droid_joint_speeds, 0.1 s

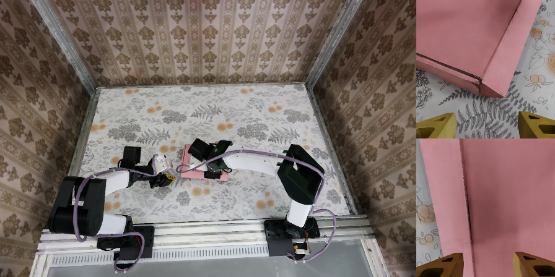R joints 56 104 71 -45 13 -27, 238 -22 63, 28 3 -96, 95 -16 28, 33. L joints -8 81 22 -1 48 51, 232 148 47, 22 -79 -58, -96 -29 2, 39. Camera -146 25 935, 52 -3 -86, -5 -100 1

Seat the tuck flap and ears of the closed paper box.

[0.01, 0.01, -0.07, 0.07, 0.02, 0.01, 0.64, 0.00, 0.00, -0.01, -0.01, 0.00, 0.00, 0.57]
